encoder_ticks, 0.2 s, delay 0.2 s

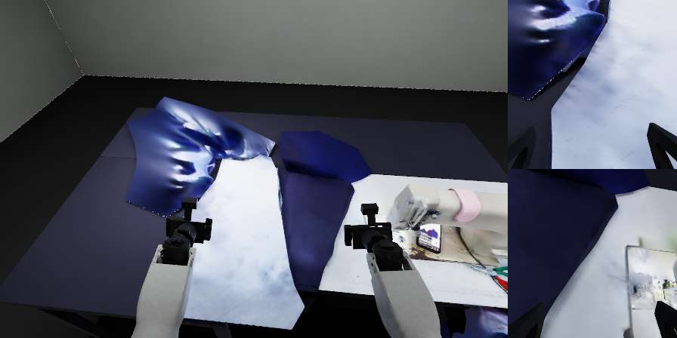R joints 6 -7 0 98 0 -40 -2, 594 -284 135, 79 -10 -61, -2 -99 14, 90. L joints -5 8 -1 -99 0 39 0, 607 272 151, 81 5 -58, -3 -99 -13, 89. Torso joints -170. Base. Camera 157 61 865, 69 1 -72, 1 -100 -1
2117,1972,2043,3167,2053,1587,2028,90,1991,2142,2037,927,2052,2494,2049,89,-170,0,0,2048

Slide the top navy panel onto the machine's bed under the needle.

2133,2099,2020,3147,2021,1600,1859,52,1991,2142,2037,927,2052,2494,2049,89,-170,0,0,2048
